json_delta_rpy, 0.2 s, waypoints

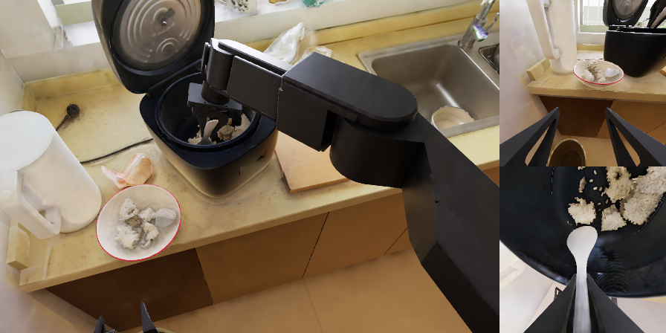R 599 27 191, -14 31 -94, -24 -93 -27, 15. L 307 253 89, 97 7 -24, 7 -100 0, 70. Camera 113 71 773, 54 -15 -83, -27 -96 0

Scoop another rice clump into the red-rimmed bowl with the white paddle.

{"right": {"position": {"x": -0.1, "y": -0.7, "z": -14.5}, "rotation": {"roll": -0.7, "pitch": 0.4, "yaw": -0.1}, "grip": 0.00}, "left": {"position": {"x": -0.1, "y": 0.1, "z": 0.0}}}
